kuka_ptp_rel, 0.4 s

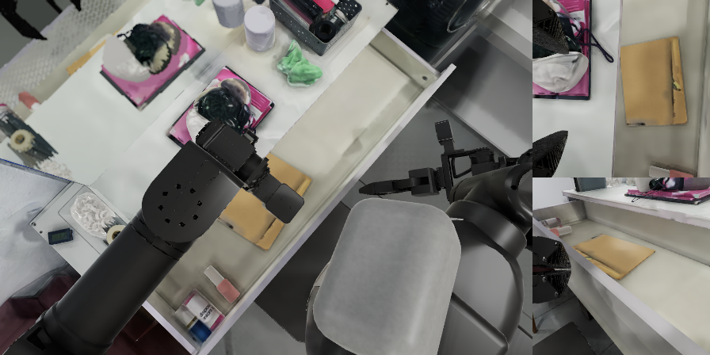R joints 84 -8 -48 -150 -112 54 0, 119 -197 -23, 57 57 -59, -42 -41 -81, 0. L joints 69 151 85 -116 4 1 -87, 377 -4 128, 17 1 -98, -4 100 0, 92. Camera 227 43 792, 11 -13 -99, -75 -66 0

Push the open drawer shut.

R: PTP_REL {A1 0.08, A2 -5.91, A3 4.79, A4 1.73, A5 2.12, A6 -6.64, A7 0.18}
